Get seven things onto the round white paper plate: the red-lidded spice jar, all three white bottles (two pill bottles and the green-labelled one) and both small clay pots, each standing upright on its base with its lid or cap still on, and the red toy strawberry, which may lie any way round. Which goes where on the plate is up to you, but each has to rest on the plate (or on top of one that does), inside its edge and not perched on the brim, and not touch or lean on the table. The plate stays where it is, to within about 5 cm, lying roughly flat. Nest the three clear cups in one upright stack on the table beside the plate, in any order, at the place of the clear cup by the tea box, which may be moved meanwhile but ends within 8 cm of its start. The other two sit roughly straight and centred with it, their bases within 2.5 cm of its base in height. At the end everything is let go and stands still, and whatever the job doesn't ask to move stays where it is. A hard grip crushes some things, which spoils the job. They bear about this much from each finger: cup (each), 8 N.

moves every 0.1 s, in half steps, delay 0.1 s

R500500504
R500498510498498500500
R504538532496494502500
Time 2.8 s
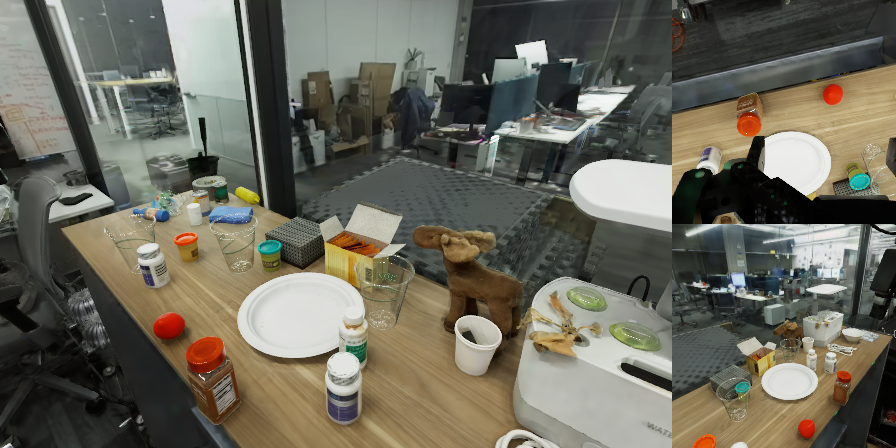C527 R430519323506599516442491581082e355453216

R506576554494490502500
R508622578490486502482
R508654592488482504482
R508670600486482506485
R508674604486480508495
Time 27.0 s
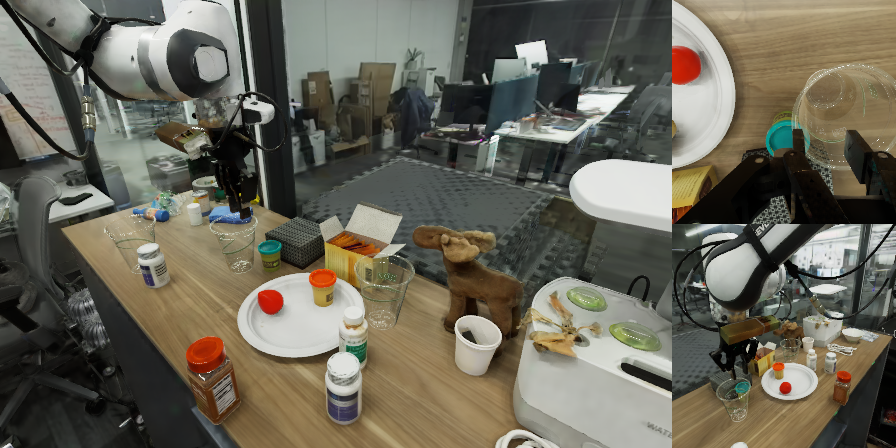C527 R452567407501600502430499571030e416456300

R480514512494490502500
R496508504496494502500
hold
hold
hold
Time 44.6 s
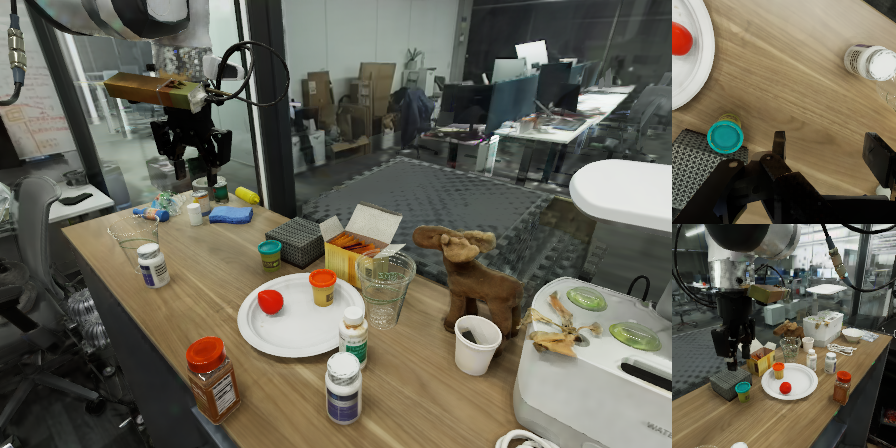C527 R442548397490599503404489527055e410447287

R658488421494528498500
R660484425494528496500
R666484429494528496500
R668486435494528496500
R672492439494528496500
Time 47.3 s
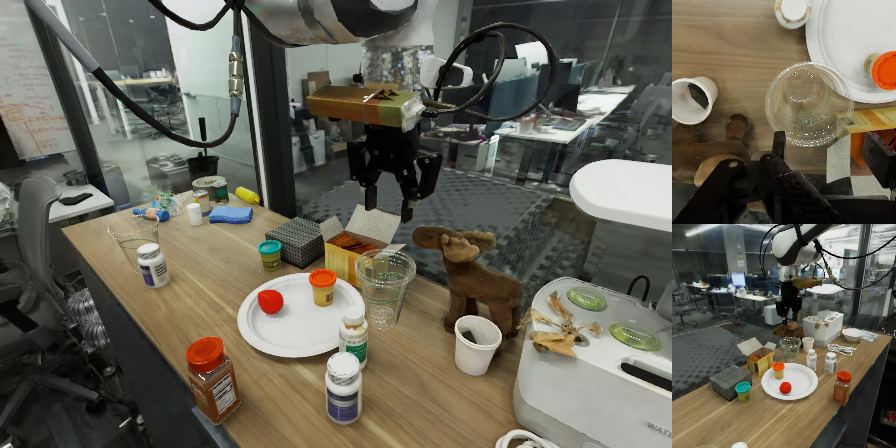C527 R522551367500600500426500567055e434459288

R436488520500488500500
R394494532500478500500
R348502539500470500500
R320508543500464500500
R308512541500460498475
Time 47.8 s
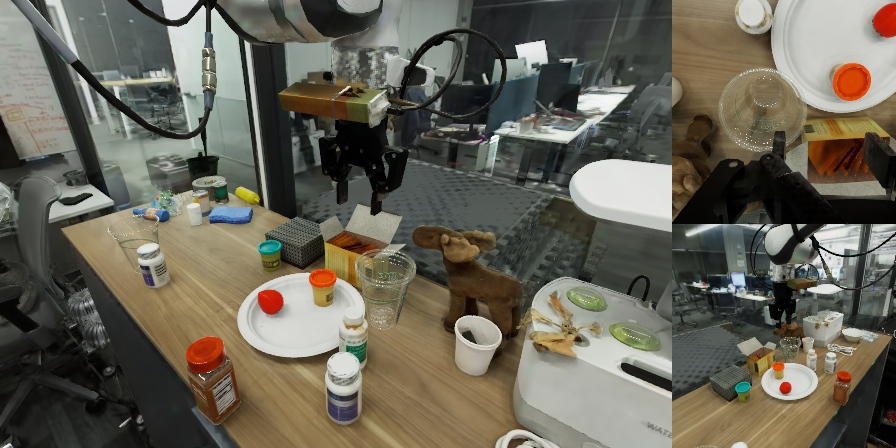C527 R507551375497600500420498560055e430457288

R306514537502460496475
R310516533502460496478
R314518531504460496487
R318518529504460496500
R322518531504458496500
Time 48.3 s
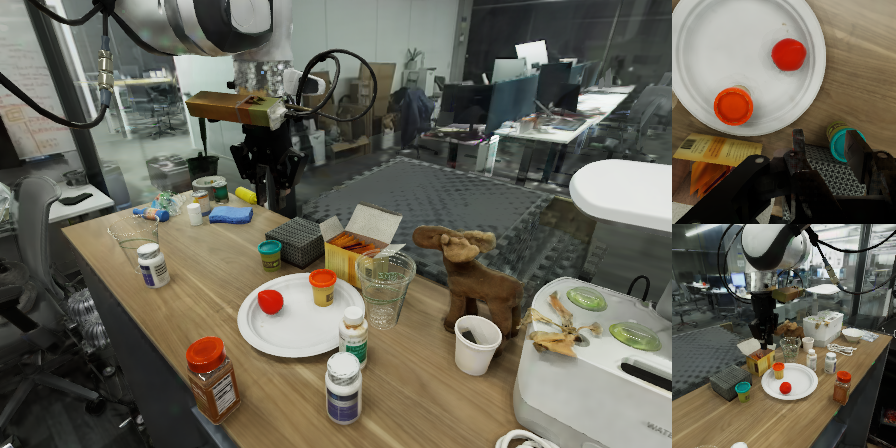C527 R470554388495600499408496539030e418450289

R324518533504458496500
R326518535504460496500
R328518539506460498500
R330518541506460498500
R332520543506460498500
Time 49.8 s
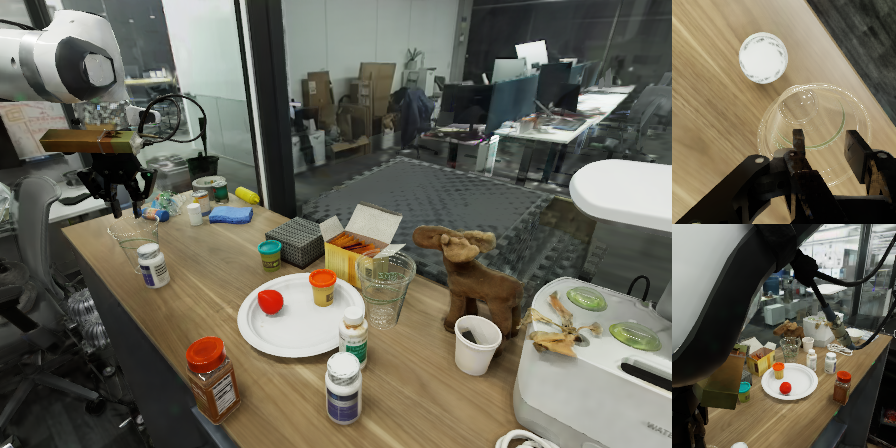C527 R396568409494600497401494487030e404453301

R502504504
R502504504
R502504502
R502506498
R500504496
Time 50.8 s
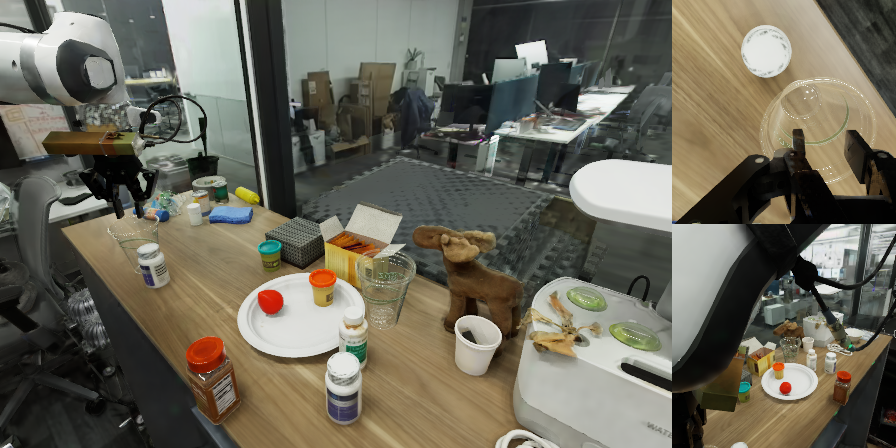C527 R396569410495600499401495486030e404454301

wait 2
R500508498
R500518500
R500542504
R502562508
R500572512
R500576514
R500562514
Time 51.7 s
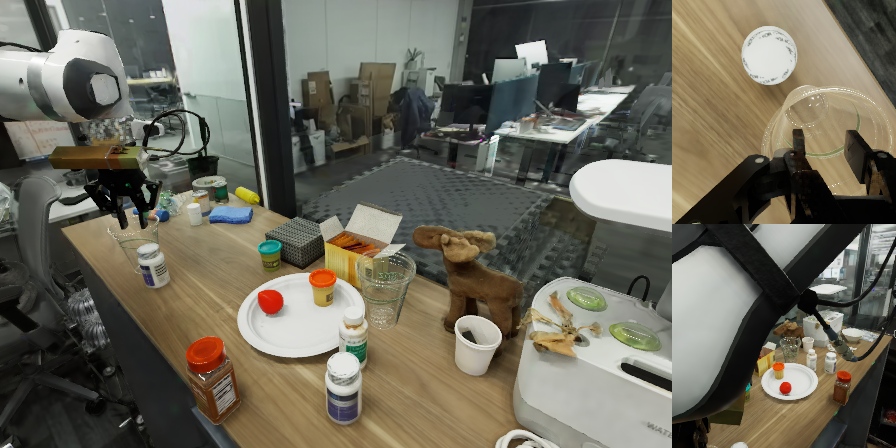C527 R397576409495600499401495485030e404455303

R500548514
R500532512
R500522512
R498514512
R498510512
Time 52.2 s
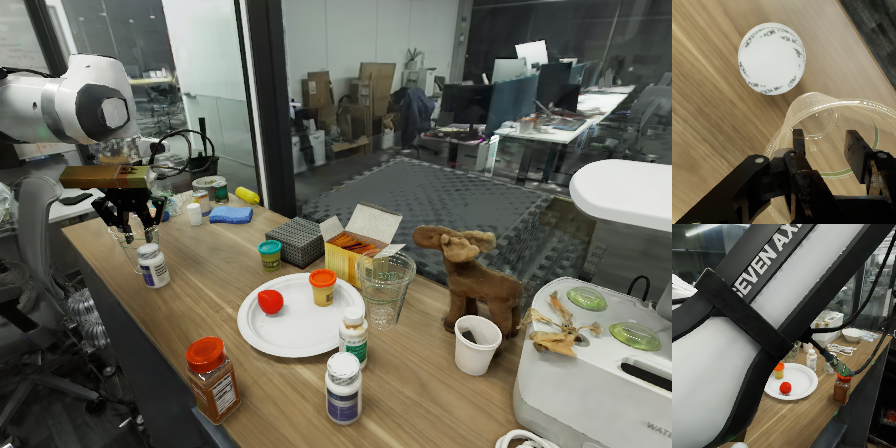C527 R397583410495600499401494484030e405459307

R498508512500504500517
R498508512500504500517
R498508512500504500522
R500506510500502500513
R500502506500502500505
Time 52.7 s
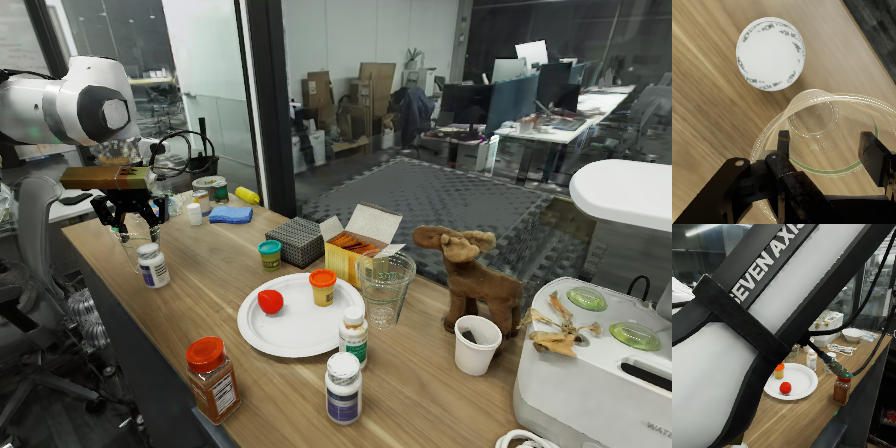C527 R397584411495600499401495485052e405459307

R500500502
R500486496
R500470492
R500456490
R498444484
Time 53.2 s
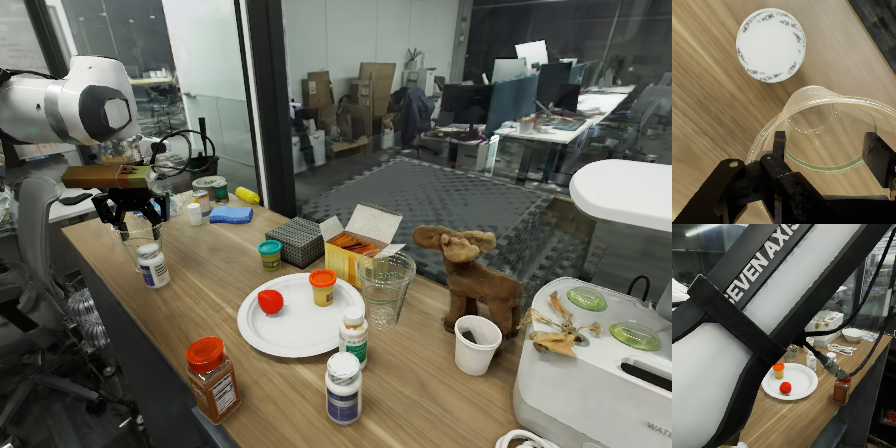C527 R397583412495600500401495486054e406460308

R498450480
R496458476
R494470476
R494478474494500502500
R494480474494500502500
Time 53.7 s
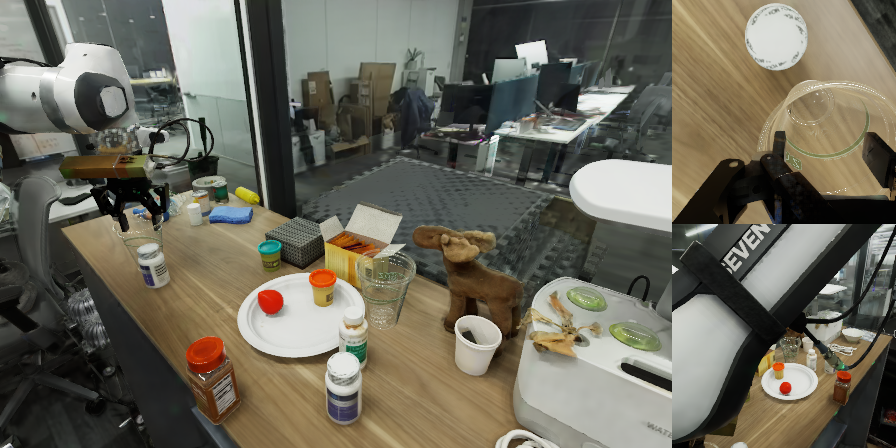C527 R397579413496600501401496486054e405458306

R492480476
R494482480
R496486484
R498492488
R500498492
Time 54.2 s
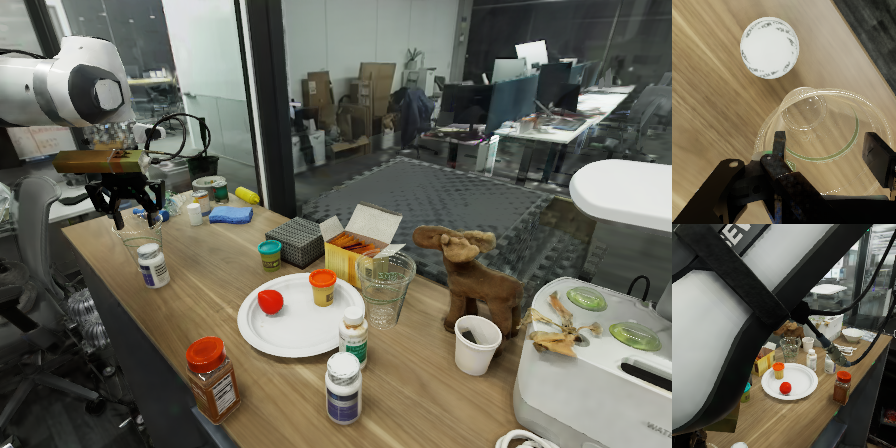C527 R397577411496600499401496486054e404457305

R502502496
hold
hold
R498502504
R498502504
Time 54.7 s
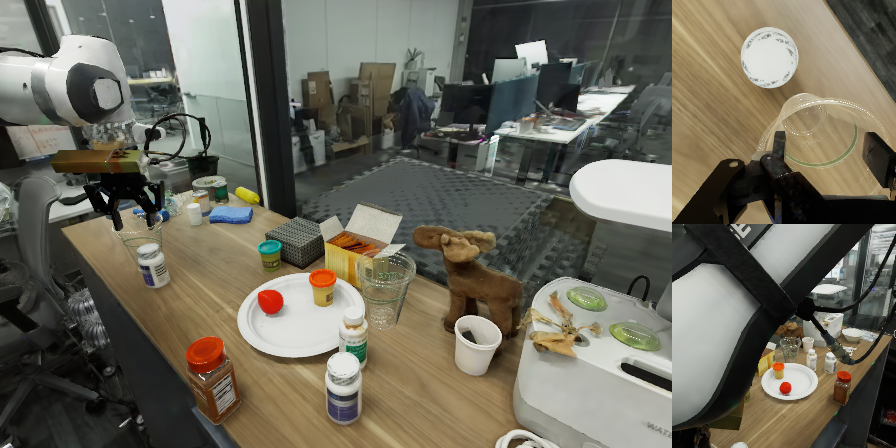C527 R397576409495600498401495487054e404456304

R498502504
R500502504
R500502504
R500502504
R500502504
R500502506502494500475
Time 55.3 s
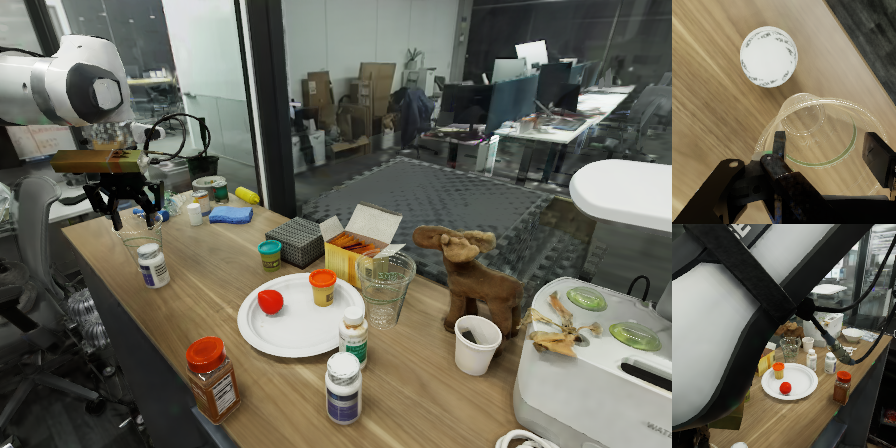C527 R397576409495600498401495486054e404456304

R500504508502488498475
R502508514504476496478
R502512518504466492488
R504522520504468490500
R504532520504474490500
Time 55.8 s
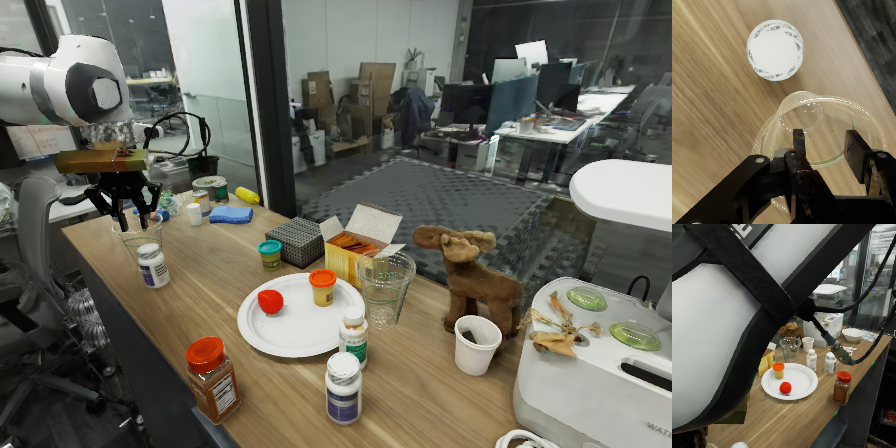C527 R396576410496600499403496474030e404456304

R504542518502484494500
R502548516502490494500
R504540516502494496500
R504532516502496494500
R506520516502498494500
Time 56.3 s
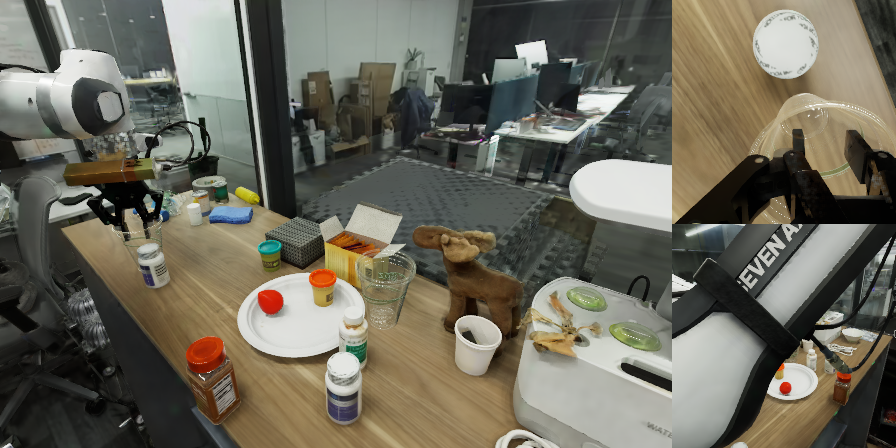C527 R396582410497600499406497467030e405458306

R508514516502498494500
R508510516502498494517
R508510516502498494517
R508510516502498494514
R508510516502498494505
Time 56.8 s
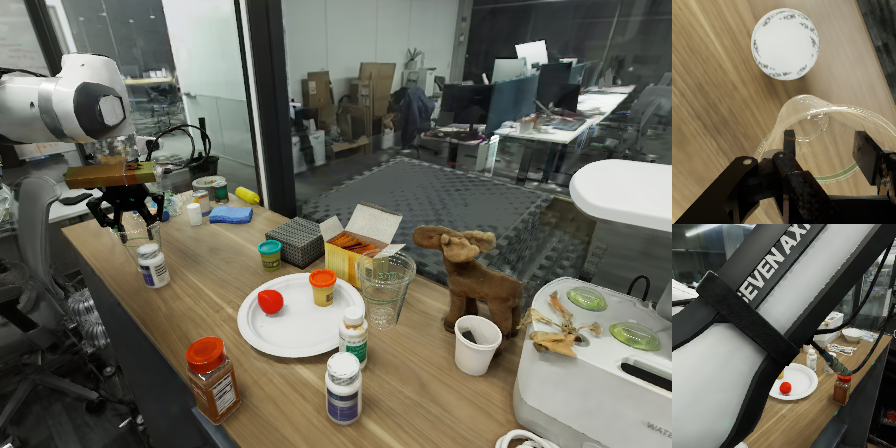C527 R396583410497600499406497466045e406459307

R506508514
R502506512
R500504508
R500502504
hold
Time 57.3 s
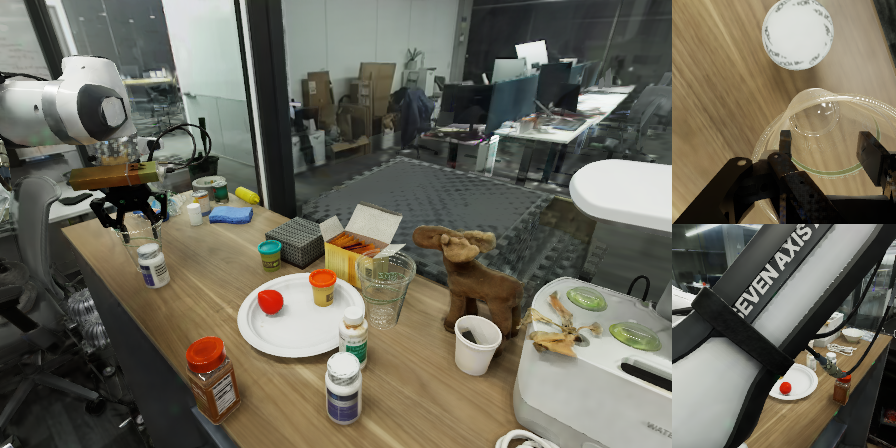C527 R397584412500600500406500465047e405460308

hold
hold
R500502496500500500508
R500502496500500500508
R500502496500500500506
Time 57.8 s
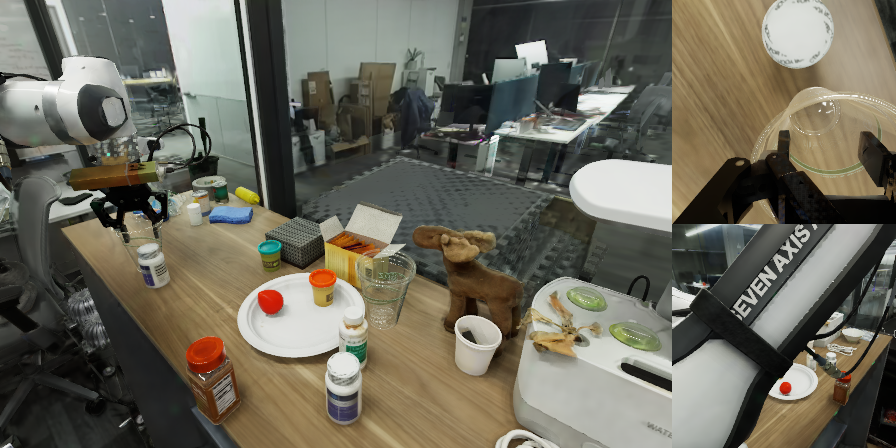C527 R397584412500600500406500466052e405460308

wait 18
R500498498
R500498498
R500492496
R500486496
R500476496
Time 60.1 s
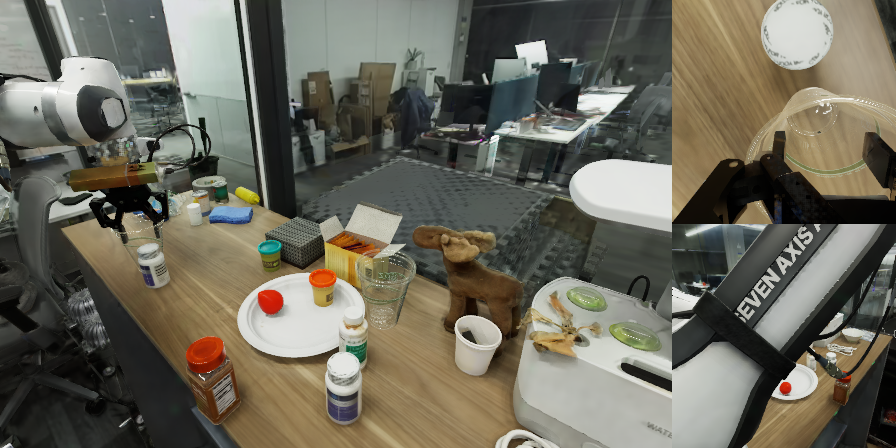C527 R397584412500600500406500466055e405460308

R500468496
R500458498
R500448498
R498448500
R496452500
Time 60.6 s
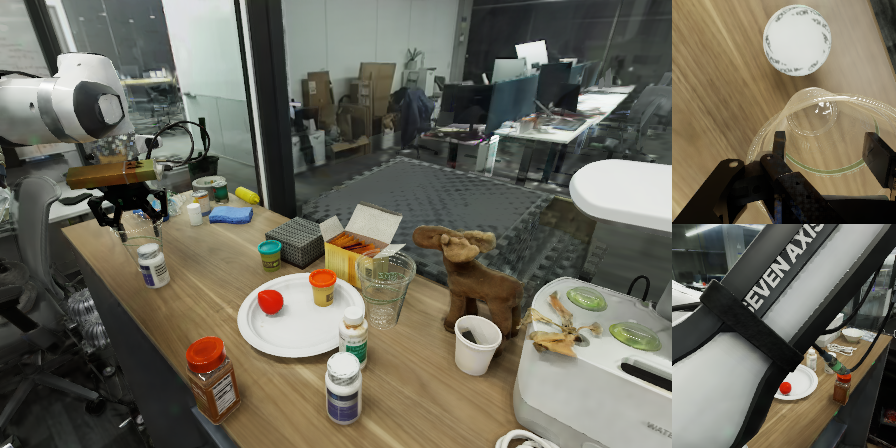C527 R398582411501600501406501465055e405459307

R494460500
R492468500
R492472502
R492474502
R492474504
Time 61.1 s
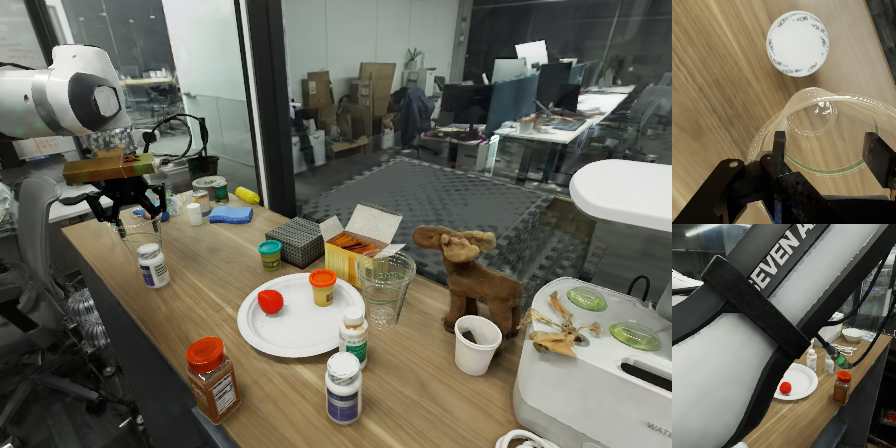C527 R398580411502600501406502465055e404457305

R492474504
R494476506
R496482506
R498490506
R500498506
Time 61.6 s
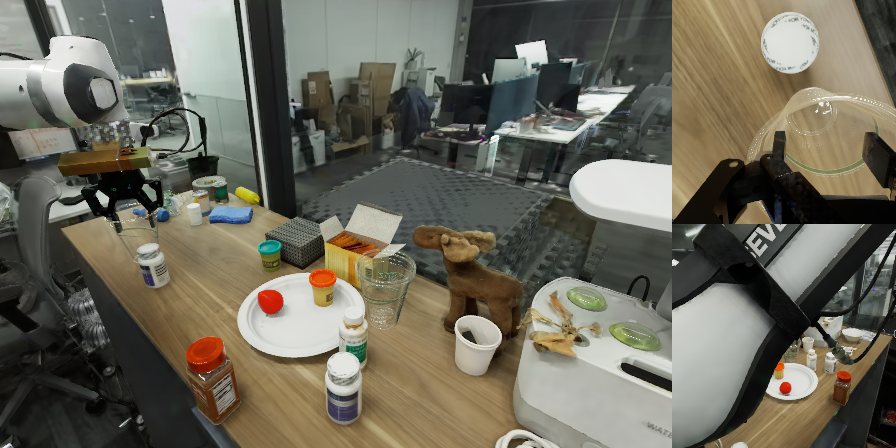C527 R397576410500600500406500466055e404456304

R500504504
R500506504
R500506504
R500506504
R500506504
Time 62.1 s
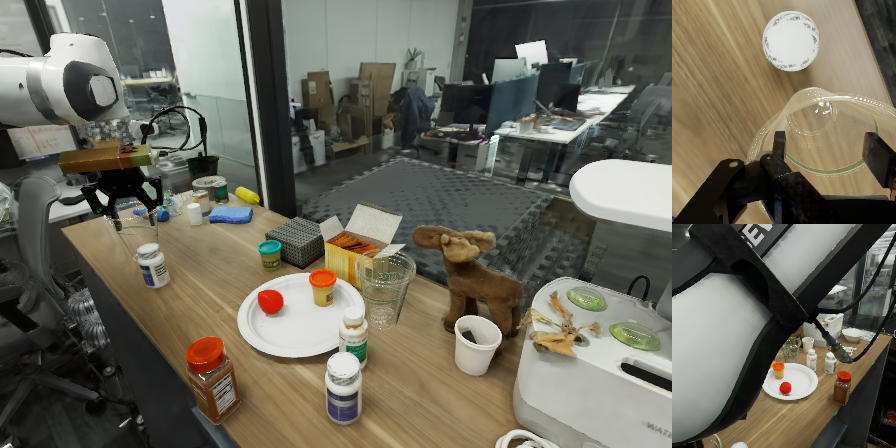C527 R397576411500600500406500466055e404456304

R500506504
R500506504
R500504504
hold
hold
hold
